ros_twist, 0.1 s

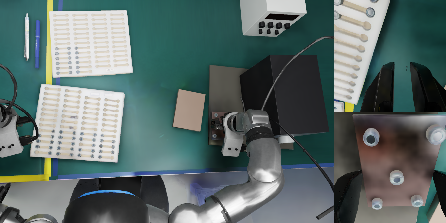R 237 -326 37, 7 0 -100, 10 99 1, 59. L 247 258 75, -1 0 -100, -23 97 0, 13. Camera 143 -6 846, 17 -18 -97, -4 -98 17

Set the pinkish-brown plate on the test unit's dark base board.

right_twist: {linear: {x: 0.000, y: -0.012, z: -0.007}, angular: {x: 0.00, y: 0.00, z: 0.00}}
right_gripper: {position: 0.049}
left_twist: {linear: {x: 0.000, y: 0.000, z: 0.000}, angular: {x: 0.00, y: 0.00, z: 0.00}}
left_gripper: {position: 0.014}
